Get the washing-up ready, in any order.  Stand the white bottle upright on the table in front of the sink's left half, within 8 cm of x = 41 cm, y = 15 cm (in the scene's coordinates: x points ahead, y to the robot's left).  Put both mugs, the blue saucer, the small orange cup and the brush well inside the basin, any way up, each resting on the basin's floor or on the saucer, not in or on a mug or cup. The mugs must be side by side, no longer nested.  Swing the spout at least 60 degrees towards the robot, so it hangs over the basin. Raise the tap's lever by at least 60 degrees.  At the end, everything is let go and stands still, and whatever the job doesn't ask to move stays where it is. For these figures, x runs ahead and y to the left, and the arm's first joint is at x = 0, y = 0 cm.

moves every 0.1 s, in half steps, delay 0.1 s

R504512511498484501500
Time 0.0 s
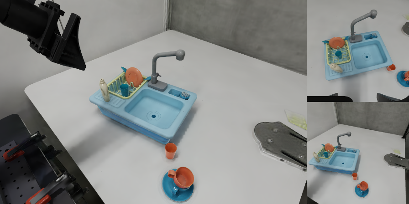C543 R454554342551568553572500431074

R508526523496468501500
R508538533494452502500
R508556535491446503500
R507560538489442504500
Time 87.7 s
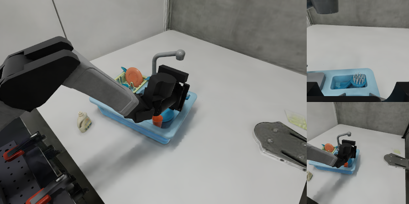C543 R529608375554525581583501444044

R532522554502500499500
R526558555496500508500
R513582536494502513500
R497586516494502513500
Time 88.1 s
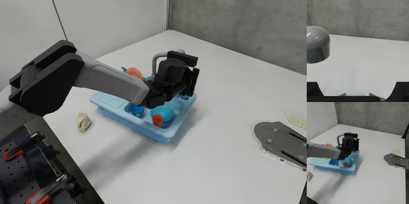C543 R537602385555519581583498444044

R490584501493502511500
R490580495493500511500
R490572497495500510500
R490562497494500508500
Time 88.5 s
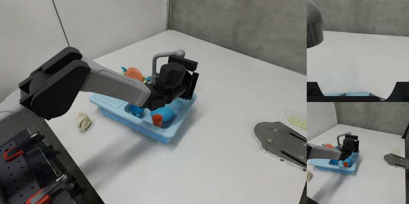C543 R537606386555521581583499444044

R490554497496500508500
R491550499496500508500
R491550499496500508500
R491550499496500508500
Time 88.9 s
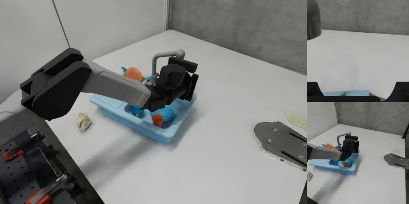C543 R537608386555522581583499444044

R490546497496500508474
R493532498498500505474
R497514499498500501488
R504514492498504501507
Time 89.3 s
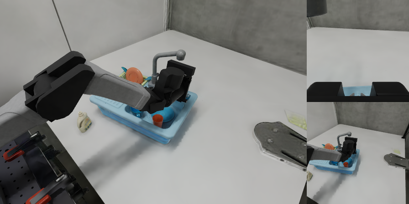C543 R535612388553524582584502446016

R505514490
R503514490
R501514491
R501512491
R504486494499500498500
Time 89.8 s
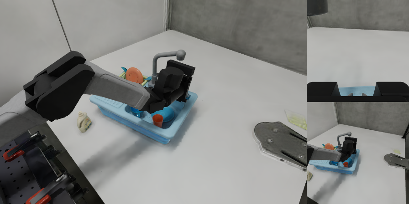C543 R535612388553524581583501445017

R509458497502502495500
R508426499499500498500
R507394502498500501500
R498380494496500501500
R489370487501498496500
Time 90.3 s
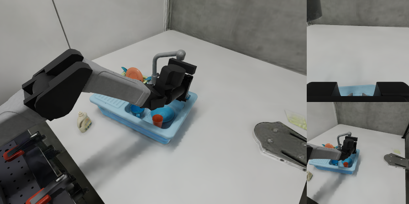C543 R534612387552530580583504444017

R470378475501494496500
R452392460497490499500
R441408453494488502500
R433426456493484505500
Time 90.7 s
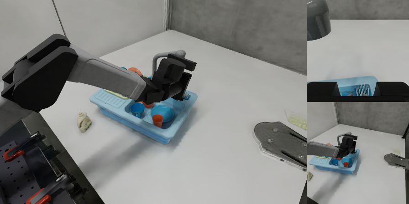C543 R529608380551538577582506443017

R430438459493480505500
R432442463493478505500
R444462475491478505500
R462476488491480503500
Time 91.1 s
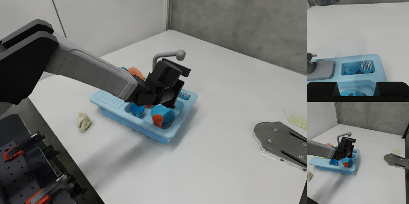C543 R519612370542551575583511446017

R474476499494482500500
R486478509495482498500
R496484514497484497500
R505484521499486496500
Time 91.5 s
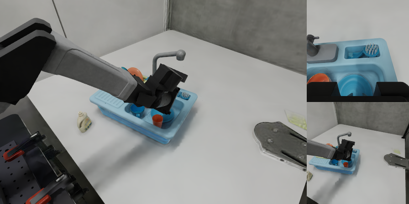C543 R514617367534560572585512449017

R505492521501488496500
R500496519501488497500
R500494519501488497500
R501482521503490497500
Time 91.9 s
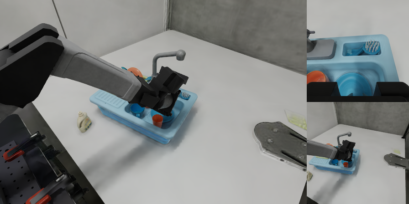C543 R514621367532563571586512451017

R501476521505490496500
R499474522505492496500
R499478520505492496500
R497484520506492498500
